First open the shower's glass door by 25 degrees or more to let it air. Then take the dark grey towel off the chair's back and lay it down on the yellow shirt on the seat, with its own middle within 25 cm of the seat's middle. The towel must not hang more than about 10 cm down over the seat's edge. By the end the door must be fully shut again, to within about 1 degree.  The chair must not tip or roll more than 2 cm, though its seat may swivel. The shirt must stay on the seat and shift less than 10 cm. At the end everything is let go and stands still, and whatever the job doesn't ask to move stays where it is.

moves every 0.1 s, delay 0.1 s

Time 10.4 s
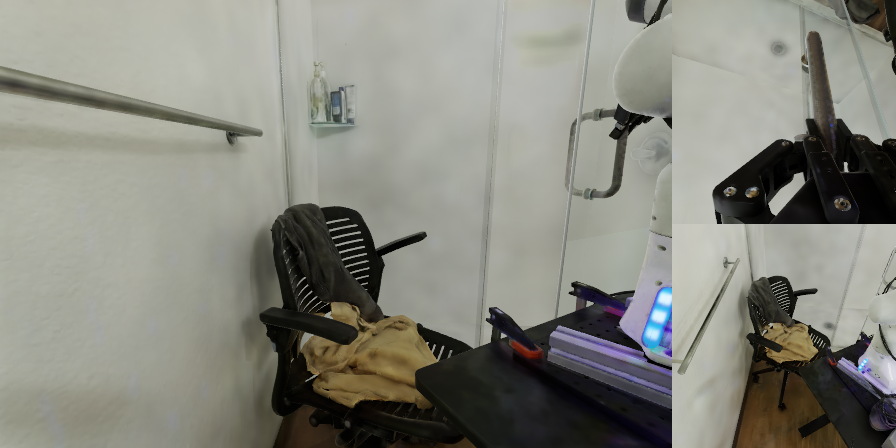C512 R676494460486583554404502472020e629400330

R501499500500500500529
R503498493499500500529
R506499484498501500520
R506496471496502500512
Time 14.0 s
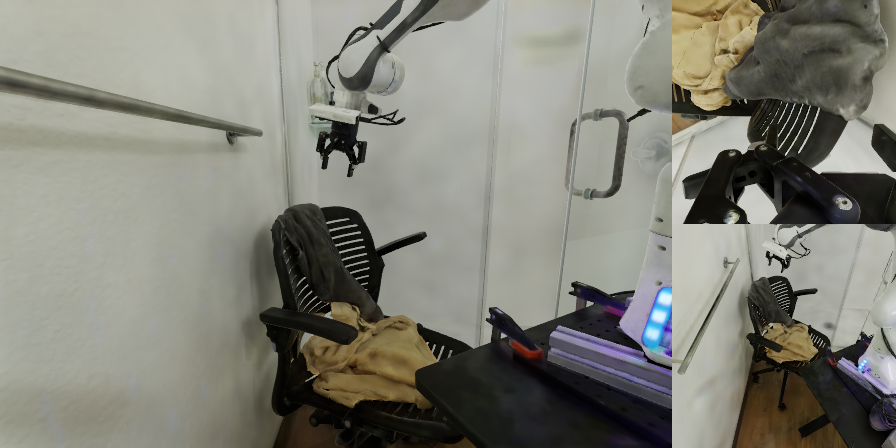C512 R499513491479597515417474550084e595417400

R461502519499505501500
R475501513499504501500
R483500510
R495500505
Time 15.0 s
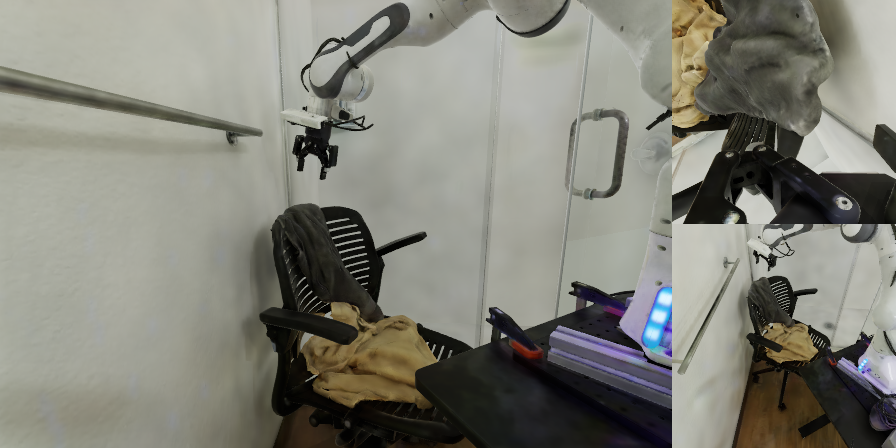C512 R483514498478596515421473556085e584430408

hold
hold
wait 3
R499508500499500499500
R498516500
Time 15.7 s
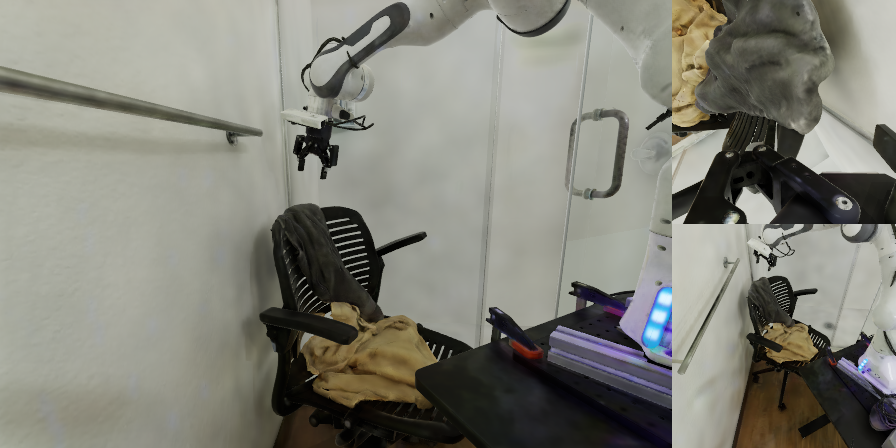C512 R483515498478596515421474556085e584430408

R495531501498501498500
R494540502498501497500
R493543502498501496500
R493539503498501496500
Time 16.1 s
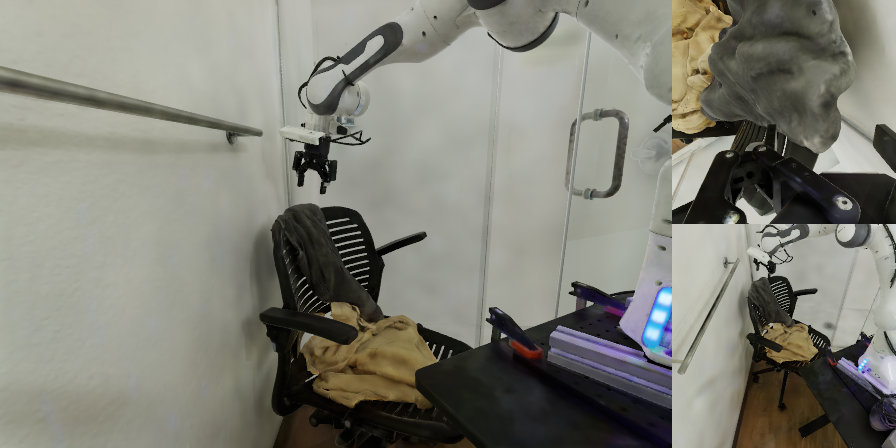C512 R482528497482598512421479557085e580436410

R495529503
R496521503
R497517503
R497518503
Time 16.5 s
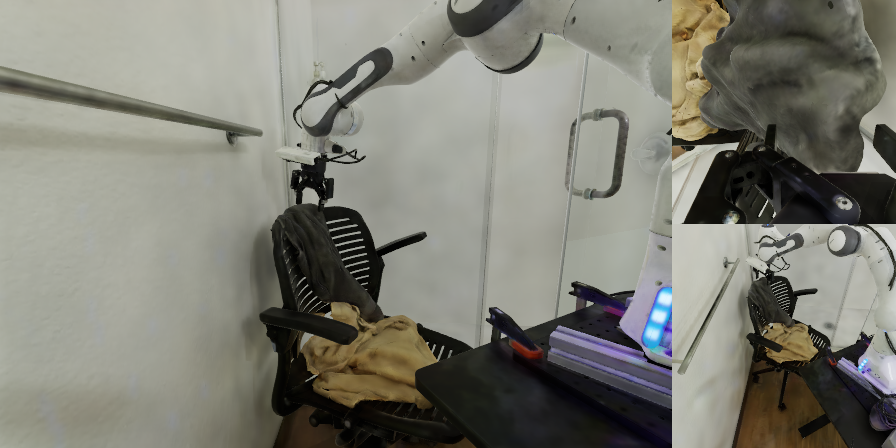C512 R480540498485598510421482558085e576445413

R496518503
R498519502
R500515501
R500510501
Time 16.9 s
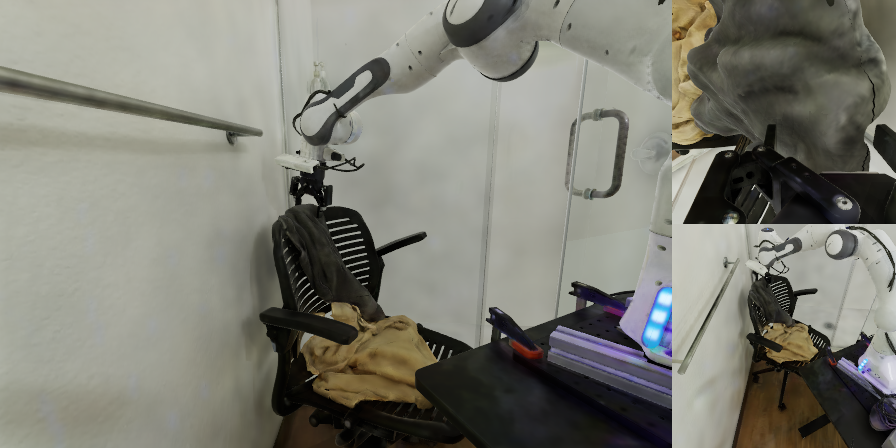C512 R479545499484598510421481558085e575448414

R499504501
R499503500
R499503500
R499503500
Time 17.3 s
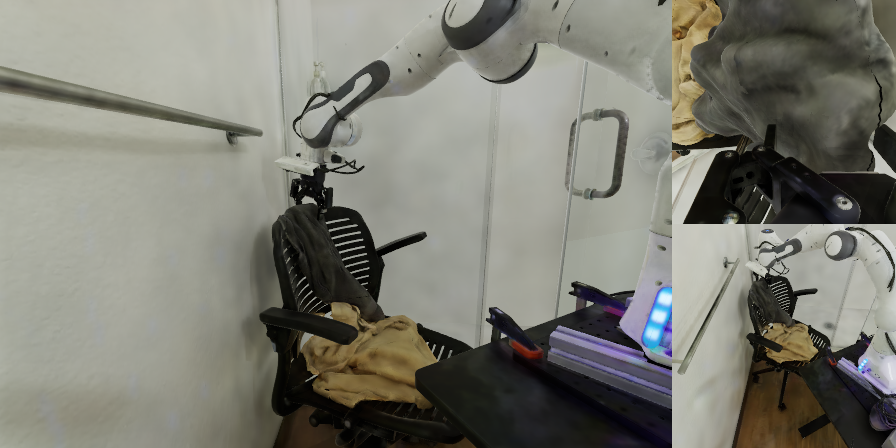C512 R480546499485598510421482558085e574449414

R499502500
R499502500
hold
R498501501500500500481
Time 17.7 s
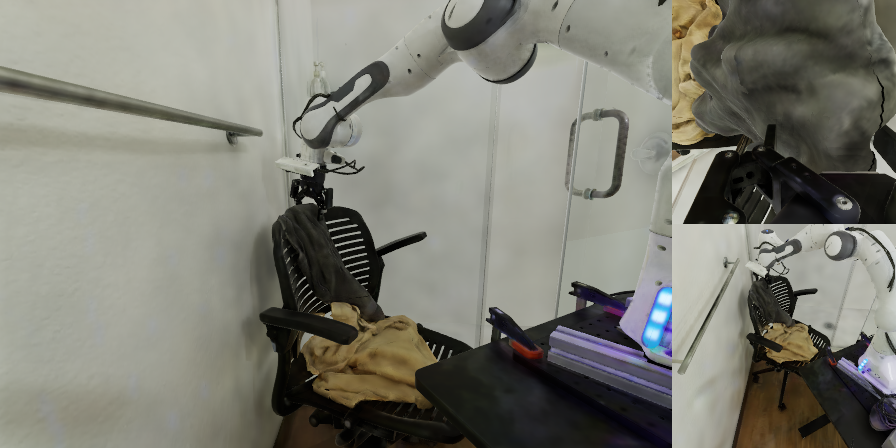C512 R480546499485598510421482558085e574449414

R498501501500500500481
R497500501500500500460
R496501502500500501464
R496501501500500500460
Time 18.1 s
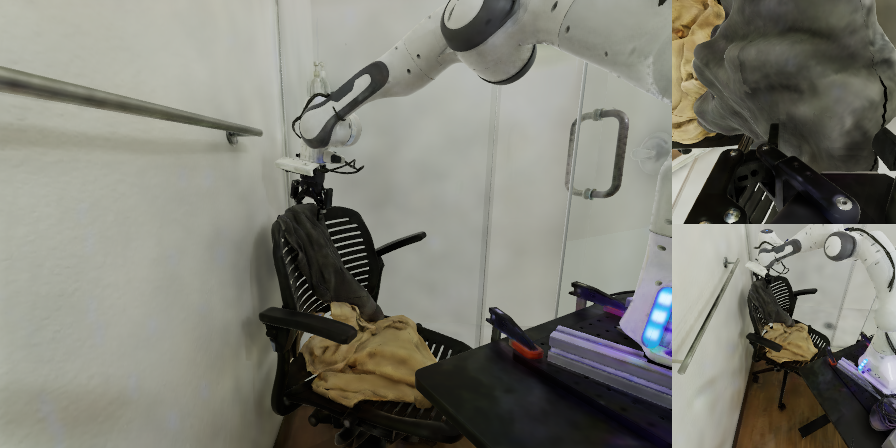C512 R479546499486598510420482558081e574449414

R497501501500500500460
R498501500500500501460
R498501500
R498502500
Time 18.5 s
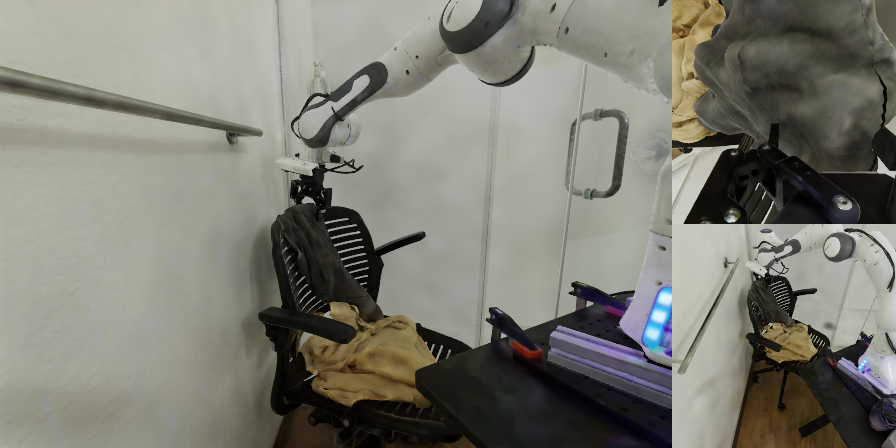C512 R479546499486599510420483558080e573450414

R498502500
R498502500
R498502500
R498502500
R498495500
R498489500
R498483500
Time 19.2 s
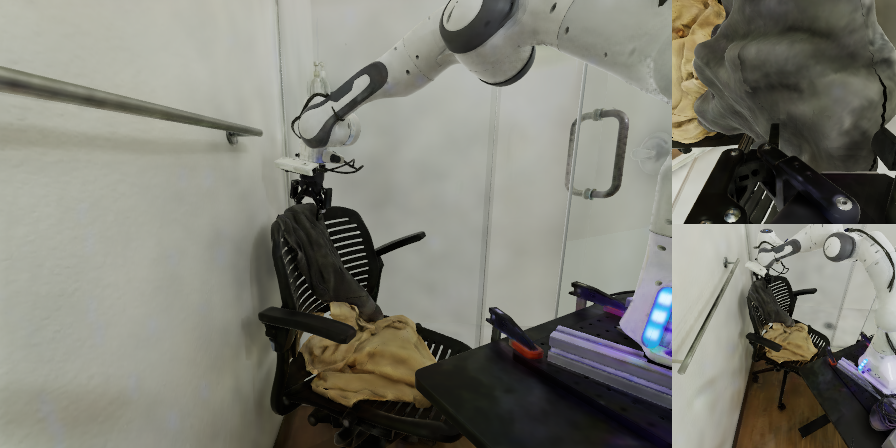C512 R479545499486598510420483558079e573450414

R498479499500500501460
R498480498500500500460
R499481498500500500460
R500476499500500501460
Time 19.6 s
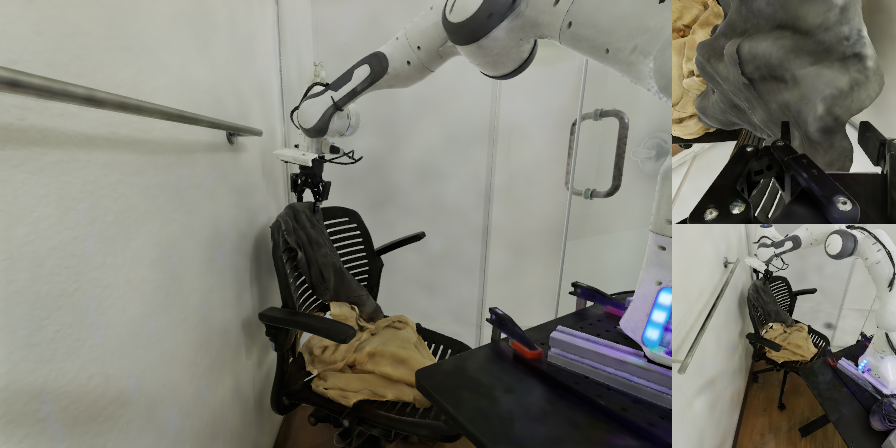C512 R479539499486598511420482558060e574447412

R500470500500500502460
R499456499500500502460
R499447498501500502460
R500441497501500502460
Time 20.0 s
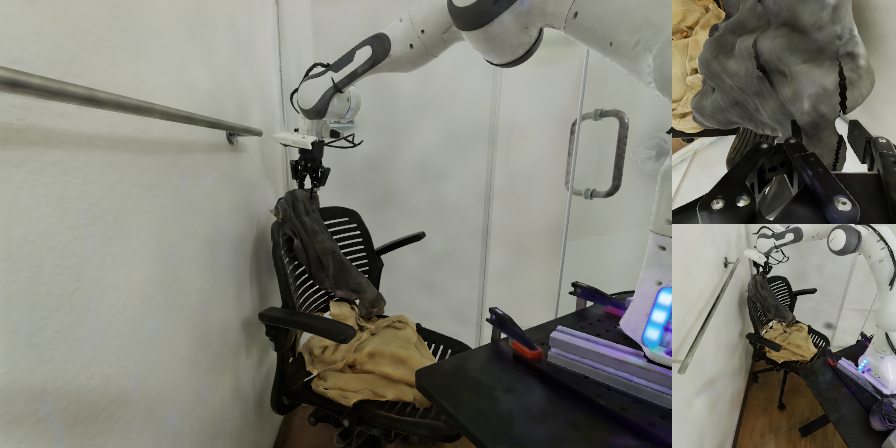C512 R479525500484598512421480558045e576441410

R504442497500500502460
R504442496501500503460
R504440496501499503460
R506435492502499503490
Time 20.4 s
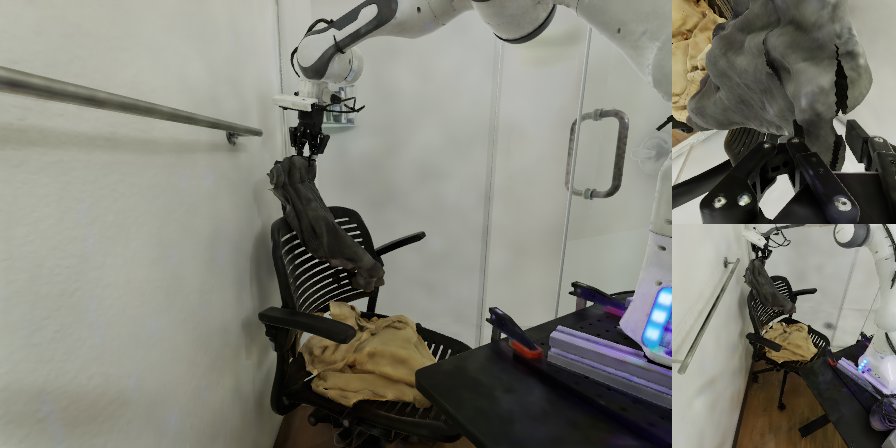C512 R479501499480597514422476557043e579432406

R508431491502500504490
R511429490503500505490
R512431488503499505490
R515433486502500505460
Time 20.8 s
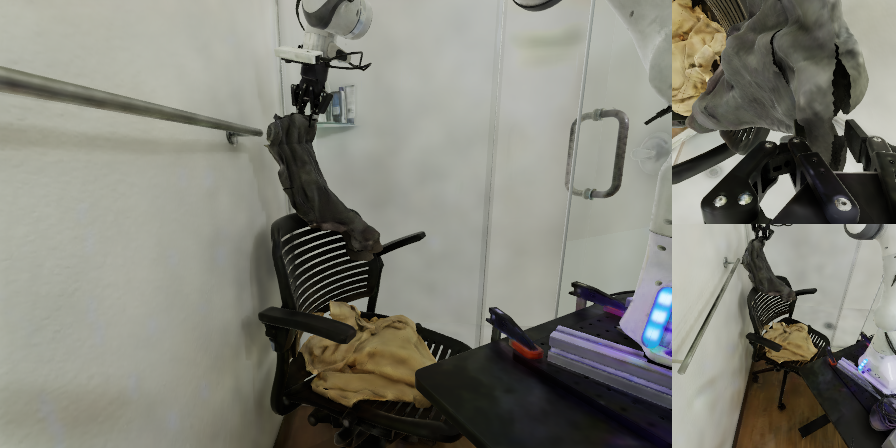C512 R482473496474595519423468556041e584421399

R517434483501500503460
R521435481501499502460
R521437480501499502490
R519449483501500502490
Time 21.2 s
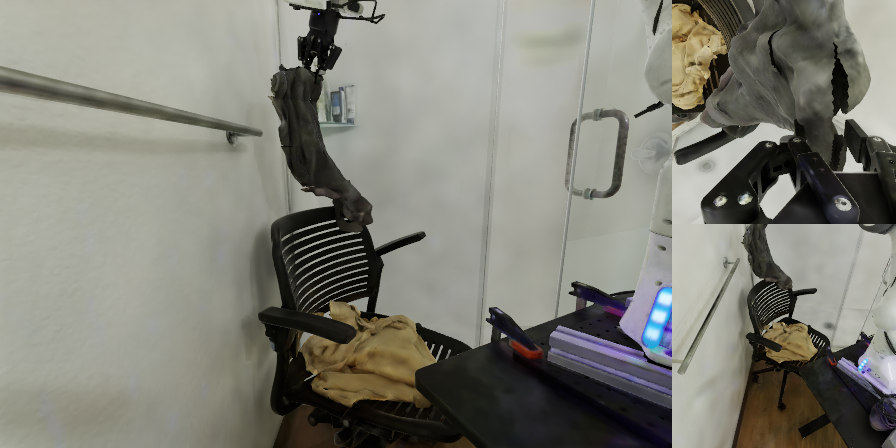C512 R488445490470593522425463554041e589413391

R516459486
R510473490500500501490
R508480493
R505490496
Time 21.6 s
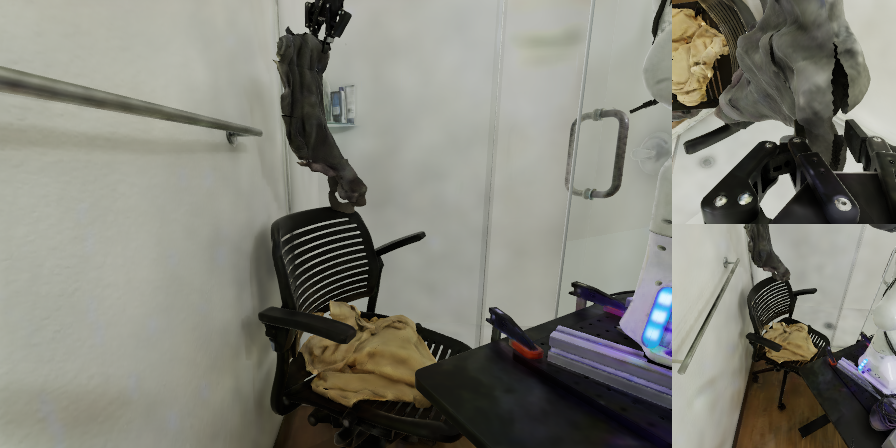C512 R493430485468592523426461554041e592409387

R503496497
R501498498
R501498499
R501498499
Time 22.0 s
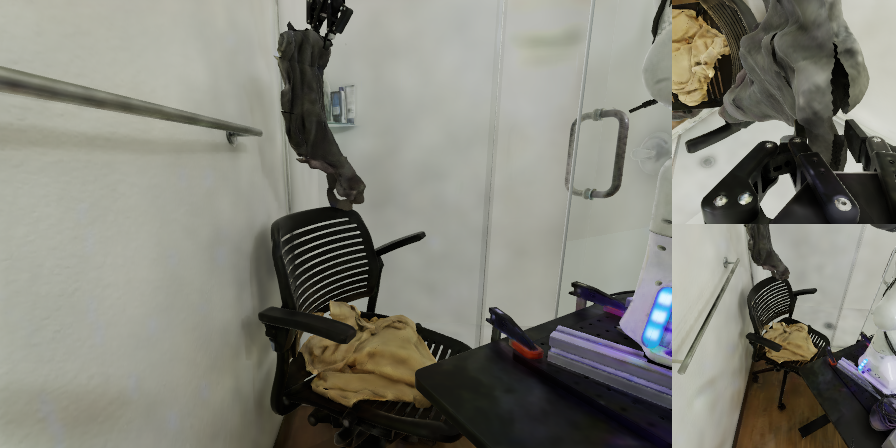C512 R494429485468592523426461554040e592409386

R501498499
R501498499500499500464
R501499499500500500465
R501499499500500500465
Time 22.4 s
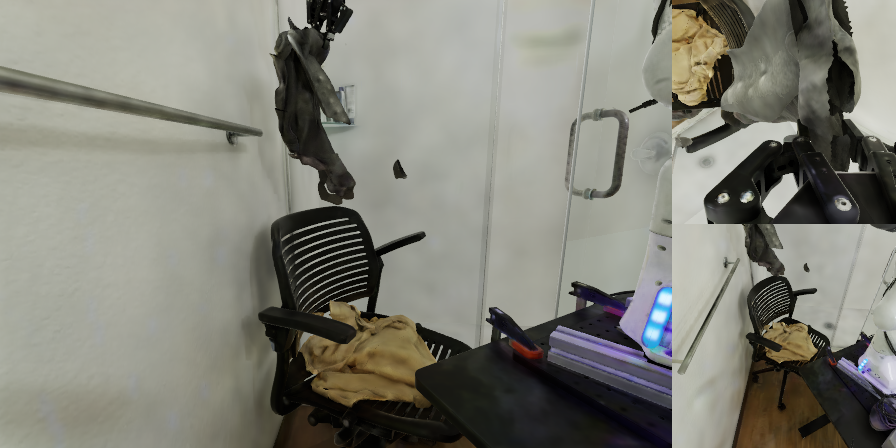C512 R494428484468592523426461554035e593408386

R500500499500500500465
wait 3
R505506496
R510511493
R521521486500501500490
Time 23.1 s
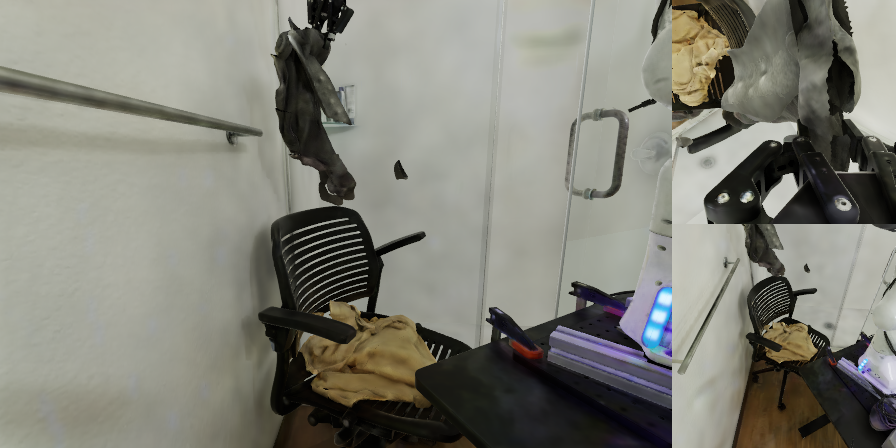C512 R495430483468592523426461554035e594407383

R527527480499502499490
R536539473499503499490
R539544470500502499490
R543547468500502499490
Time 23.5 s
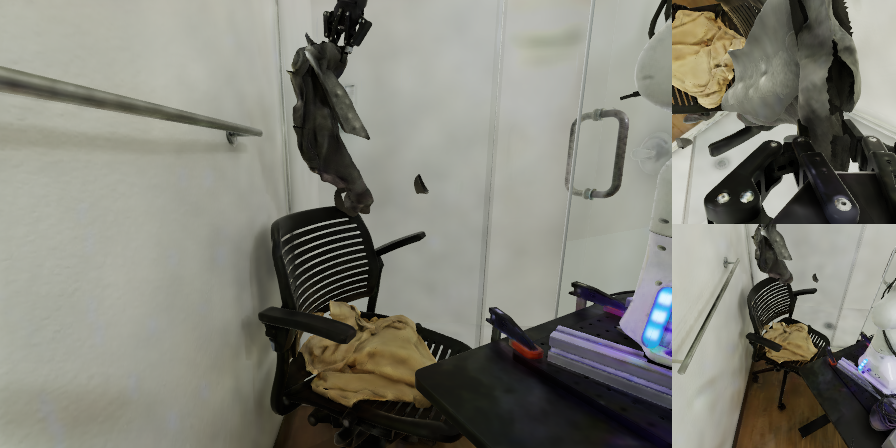C512 R507442474470593522427463557035e603400368

R544546467500503499490
R543545467499503499490
R543546467
R541547468500502499490
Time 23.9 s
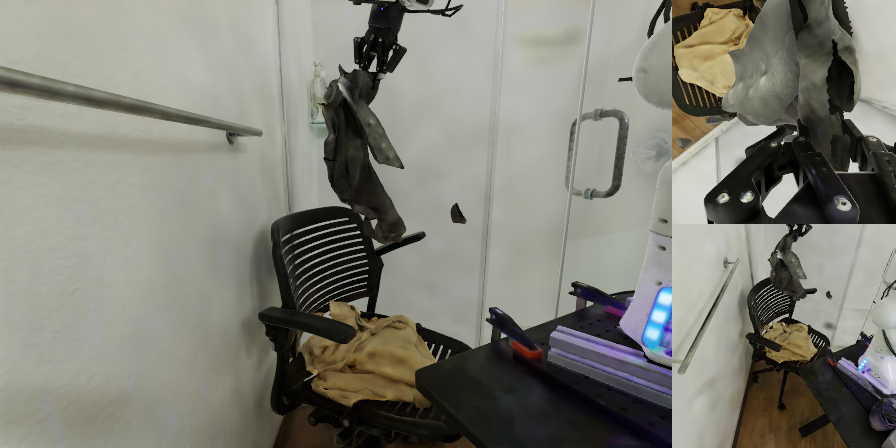C512 R525461460473594521428466561035e611397347

R541547469500503499490
R538551470499503499490
R535553474499502499490
R527555480499501498490
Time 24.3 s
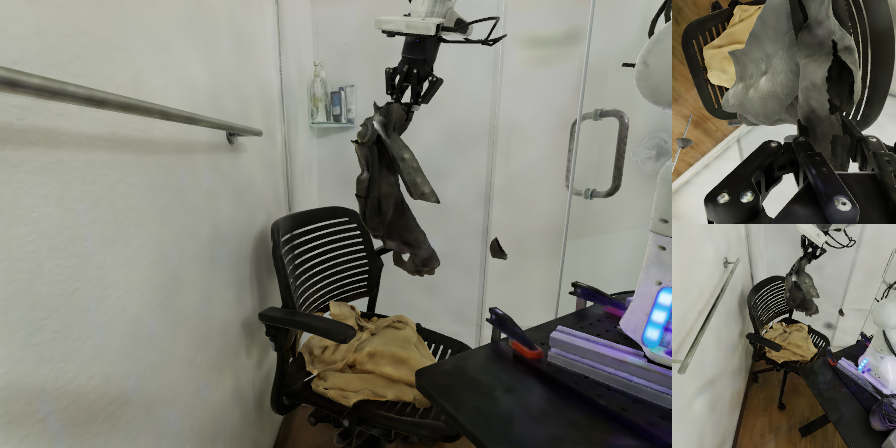C512 R542482446476595521430469564035e617398332

R521555484498501497490
R513556490496500496490
R508559494496500495490
R502561499496500495490
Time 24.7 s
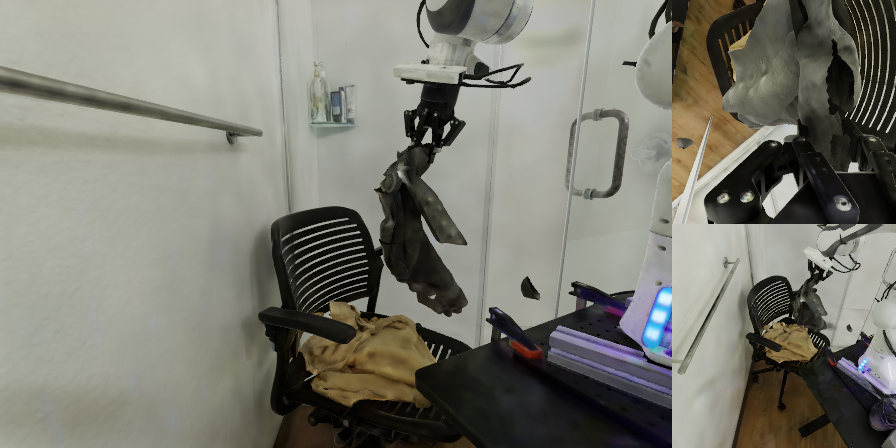C512 R551506439481597516430475567035e617398334

R501561501496501495490
R492556508496501494490
R484552515496500494490
R473541523496499495490
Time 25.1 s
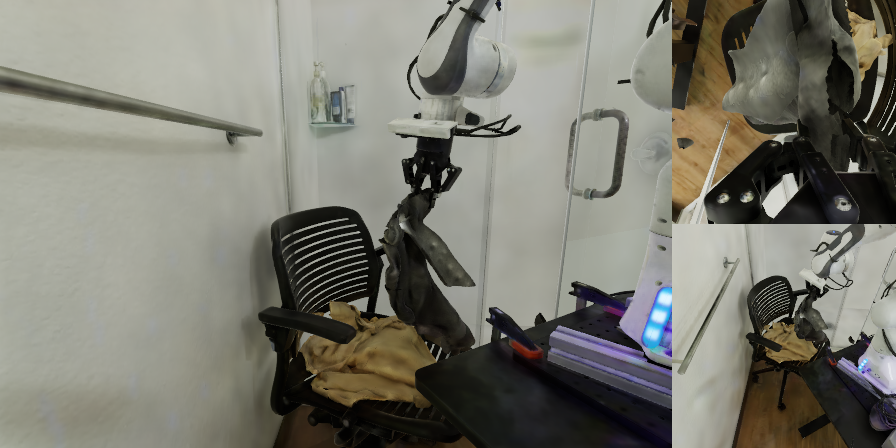C512 R551531440489599510429485569035e608397354

R469534527496499496490
R466529530497499495490
R465529529496499495490
R466531529497499495490
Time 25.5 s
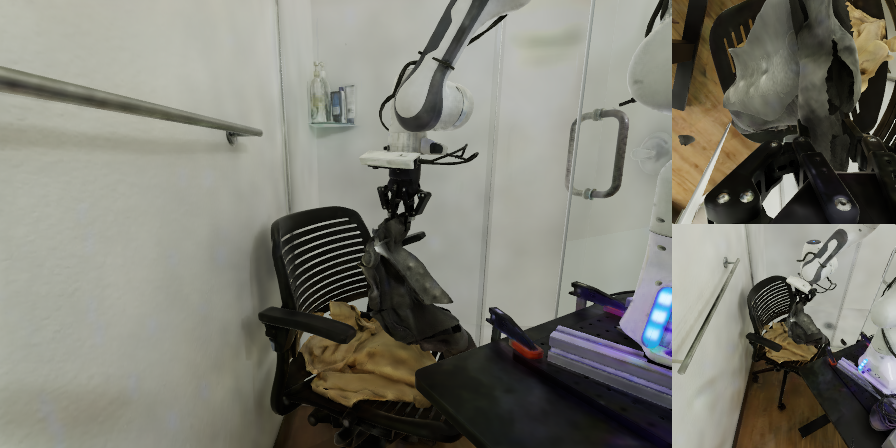C512 R539546450495600504428494569035e601405381

R467532529497499495490
R468534526498500495490
R468536526499500495490
R471537526500500495490
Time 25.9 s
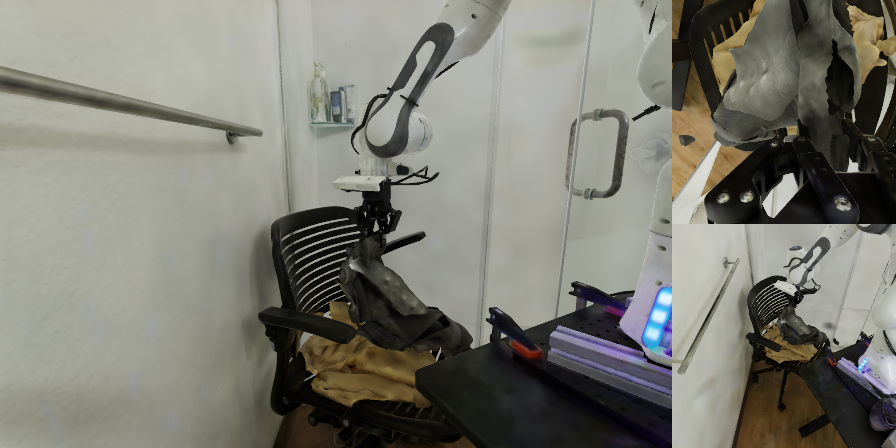C512 R526559461500600499427501568035e591418399

R471538525499500495490
R473540522499499495490
R477542519500499495490
R484540512501500496490
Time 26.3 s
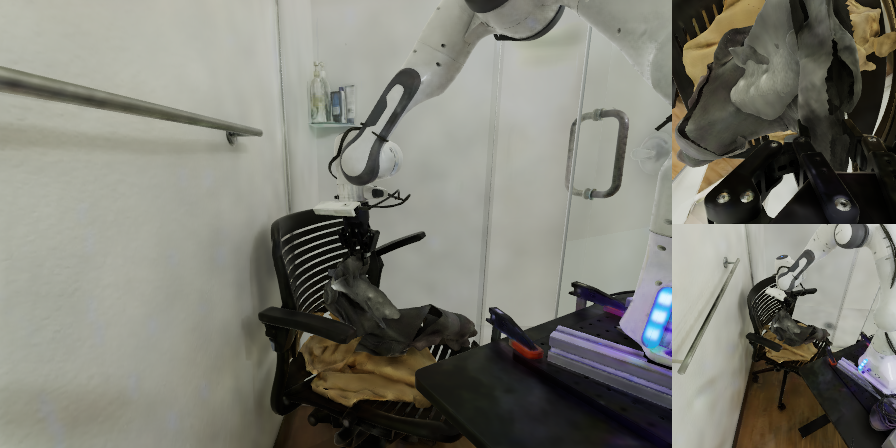C512 R515575470507600498427507568035e580435409

R489535507501499497490
R496532503501499497490
R498533501501499497490
R500535497502499497490
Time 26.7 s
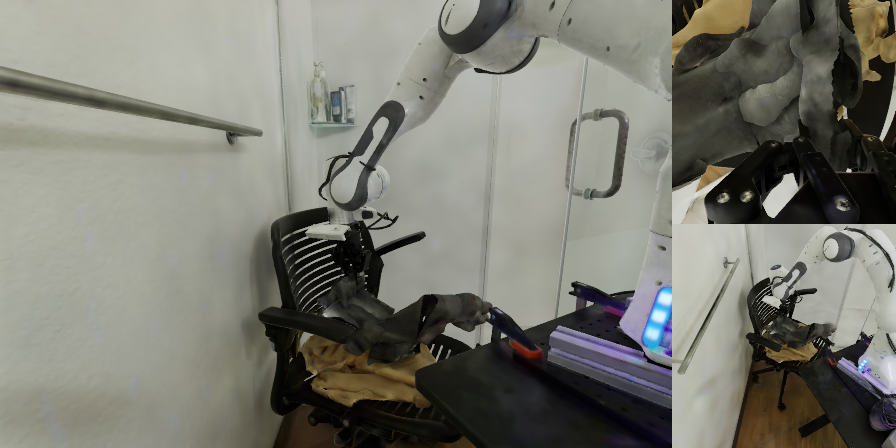C512 R512589472511599498427509568034e573448412

R502536495502499498490
R504538493502499498490
R505538493501499498490
R503532494501499498490
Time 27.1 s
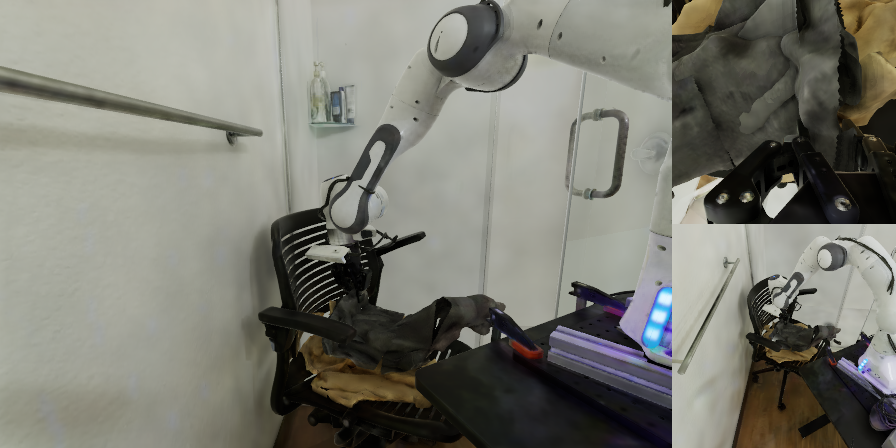C512 R513603469515599499427511567036e569457413

R499523497
R499511500501499500463
R499507501501499500463
R500506501501499500463
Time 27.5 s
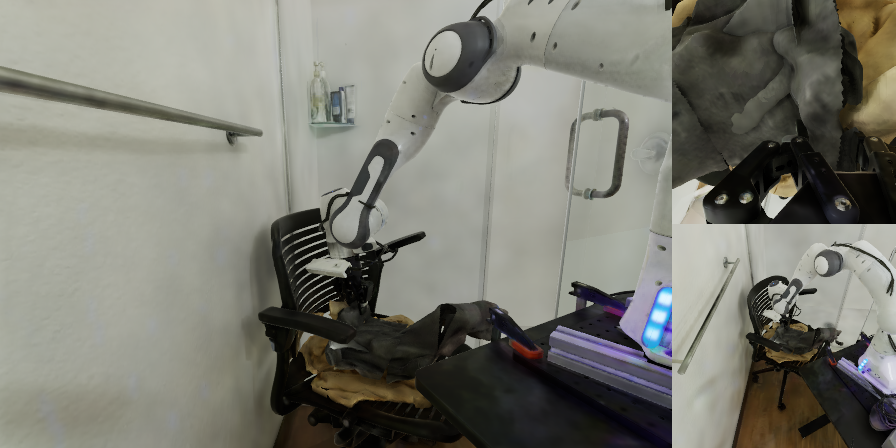C512 R514609468516599500427512567037e566462413

R500506501
R500505501
R500505501
R500505501
R500505501
R500505501501500500529
R499505501501500500529
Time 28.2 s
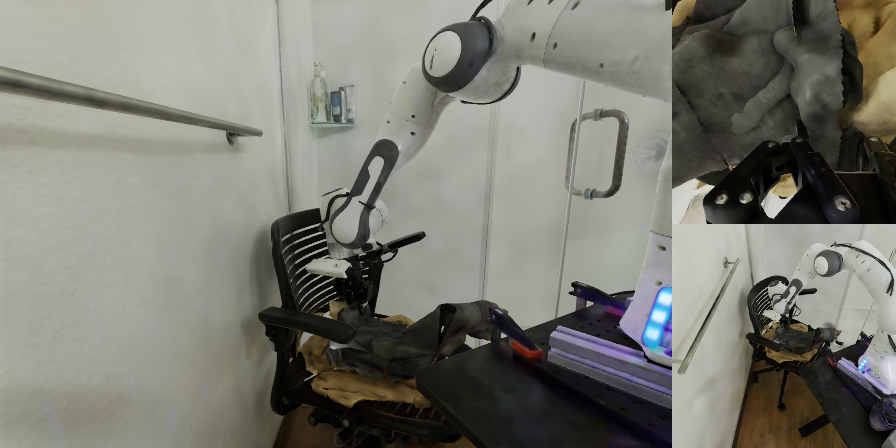C512 R514609468517599500426512567037e566462413

R499505501501500500529
R499504500500500500522
R499502499500500500514
R499501499500500500506
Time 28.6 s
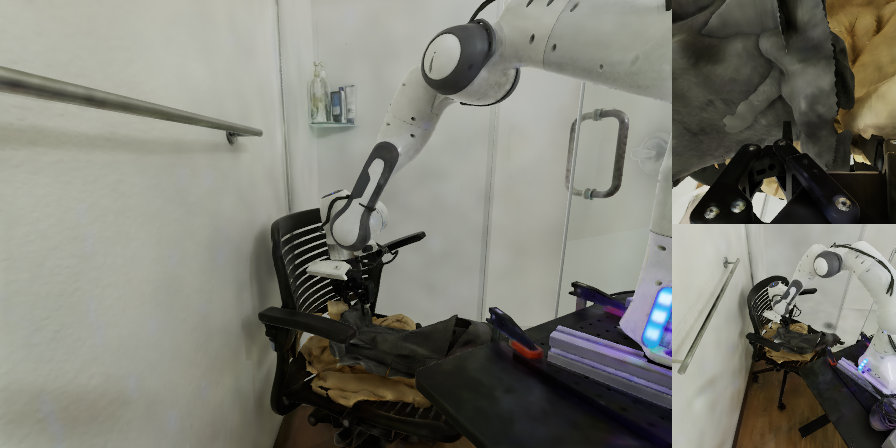C512 R514610468517599501426512567063e566463412

hold
hold
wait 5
R500492500
R500484500499500501500
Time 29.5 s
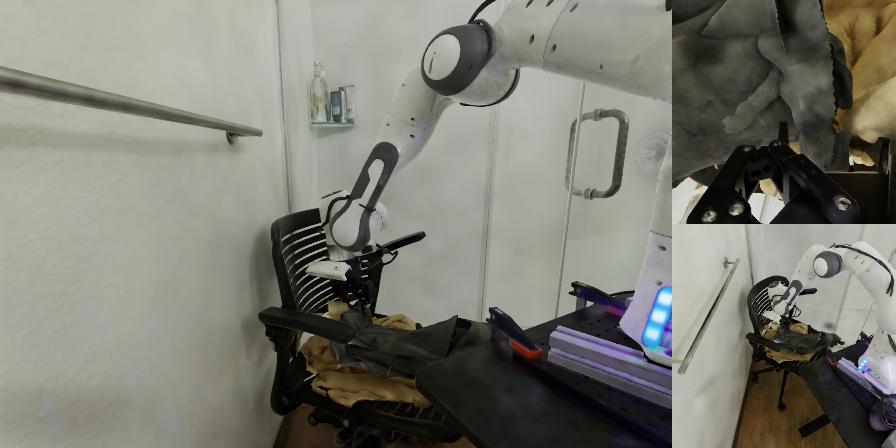C512 R514610468517599501426512567067e566462412

R501467499499500502500
R502457498498500503500
R507450497497500503500
R510450496497500503500
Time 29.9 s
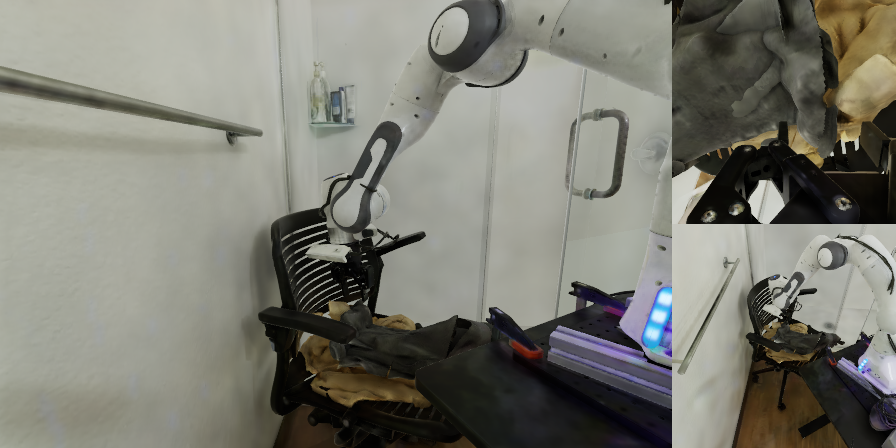C512 R513597469513599500426510567067e570452411

R519446495498495503500
R525443493499491503500
R533440492499490504500
R536440493498489504500
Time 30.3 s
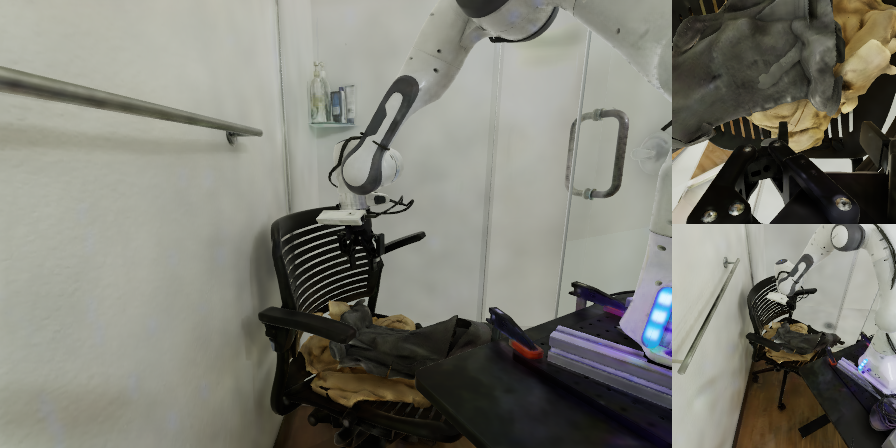C512 R521574468509600500420508560067e580432407

R539442492498489504500
R538442491499490504500
R543446488499490504500
R547448486498489504500
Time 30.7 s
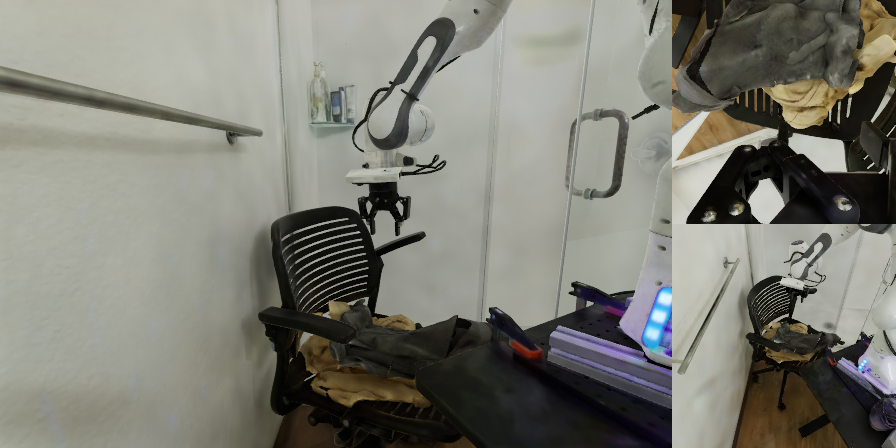C512 R536550466504600500412504547067e595413394

R552454485500489503500
R554458485502490502500
R557465481503490501500
R559468482504490501500
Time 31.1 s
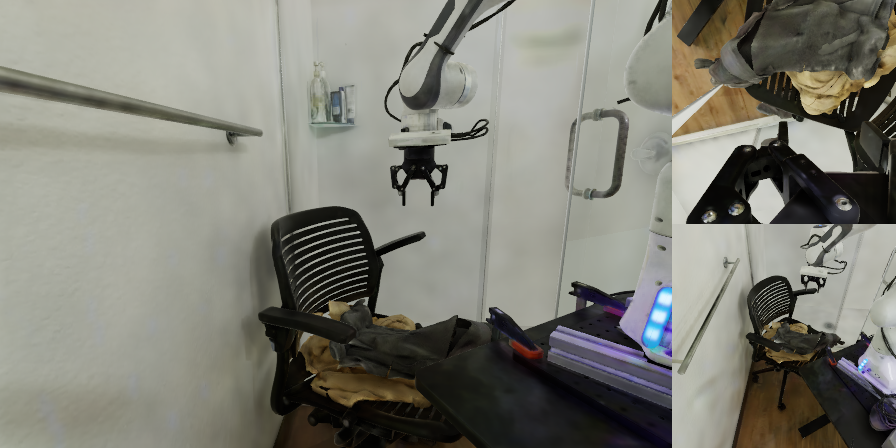C512 R558531461501600502405500532067e606401373

R562472482504491501500
R563476480504491501500
R563479480504491501500
R564479480504491501500
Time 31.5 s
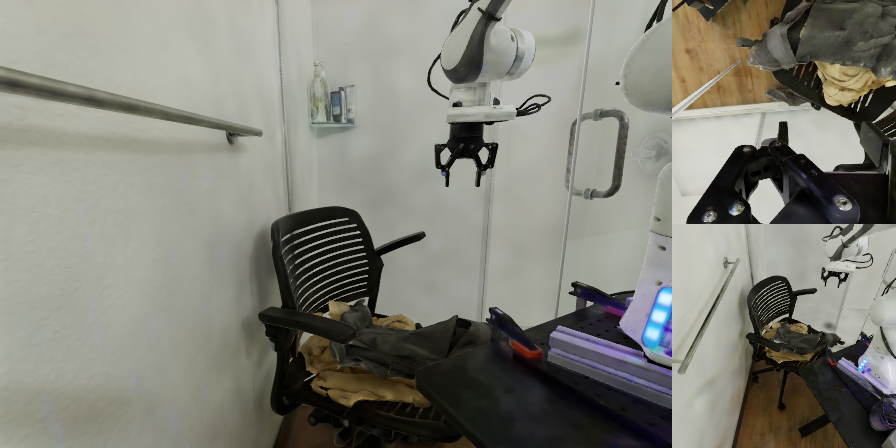C512 R583520453500600508402499519067e613397349

R563478480504491501500
R563478480504491501500
R563479481504491501500
R563480482504491501500
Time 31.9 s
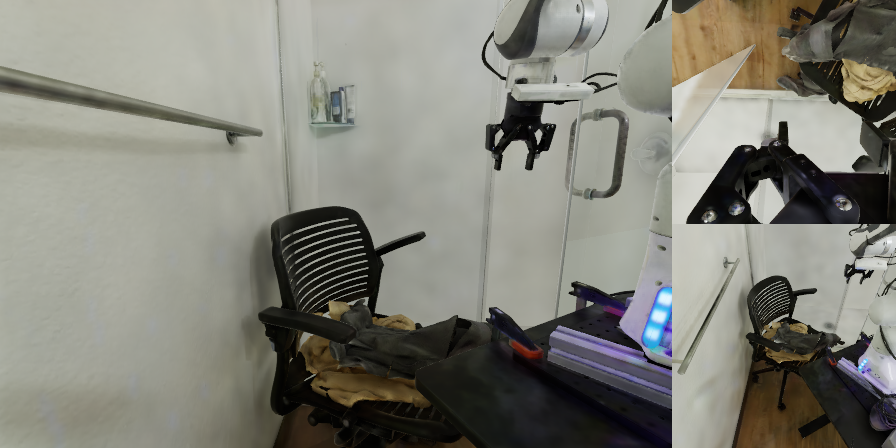C512 R610510446498599515400497505067e618400327

R563481486505490501495
R562481489505490501495
R557483494506492501494
R553485498508493501500
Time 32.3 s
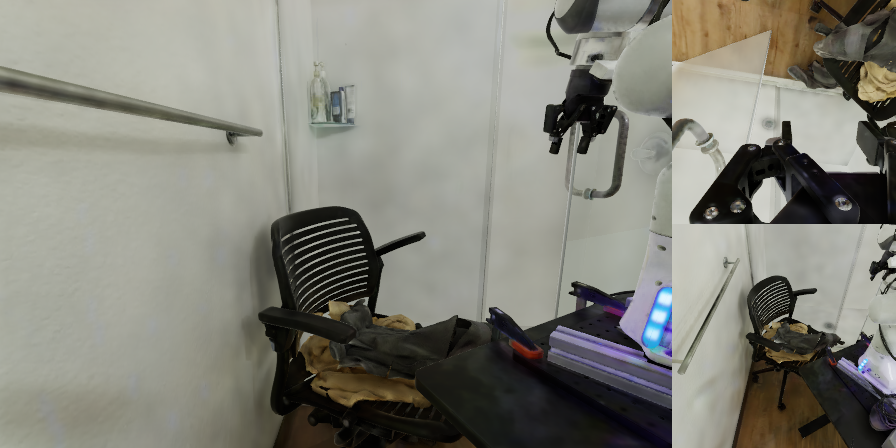C512 R636502440496597522400497492061e621405313

R550487503510493501495
R550488506511494502500
R550488510511494502493
R550488513511493502500
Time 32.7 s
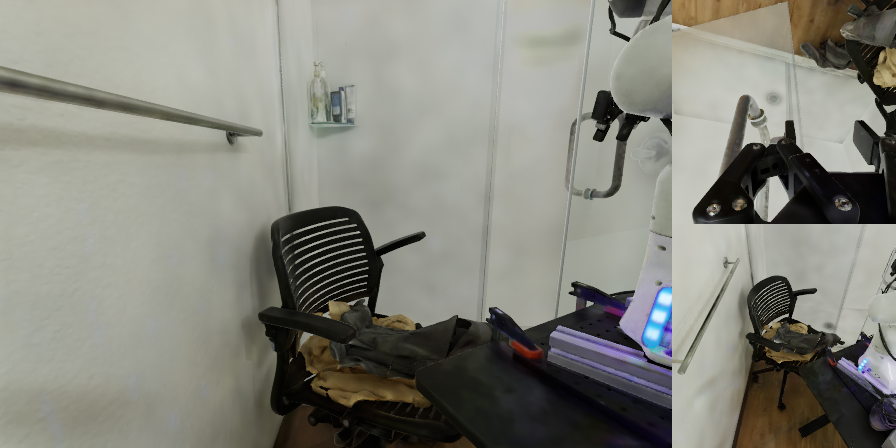C512 R659496441493593536401499483056e624408309

R543491514510494502494
R537491513509495502500
R524494509506496501500
R517496506504497501500
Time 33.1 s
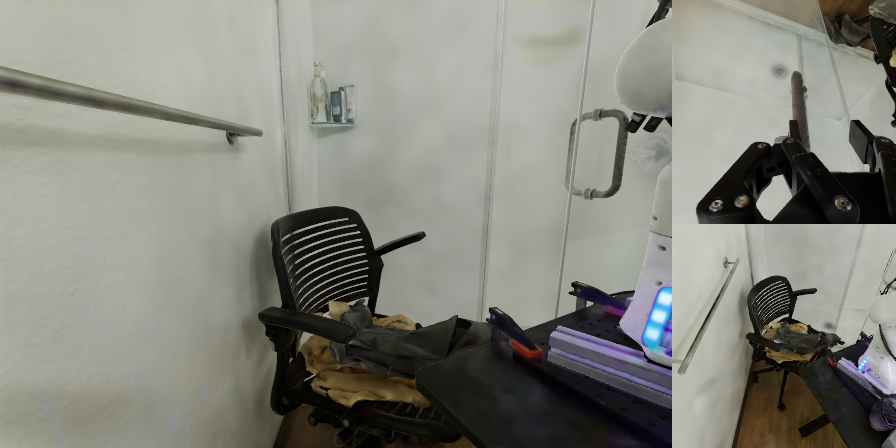C512 R677491445489588547403501476049e632408311

R505500503
hold
R497502501
R497501501
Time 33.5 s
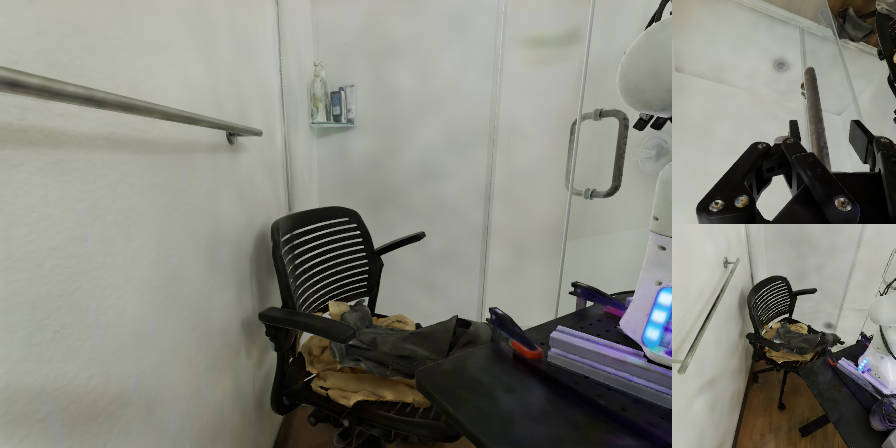C512 R680490446489586549403502474049e634408312

R497501501
R498501500
hold
hold
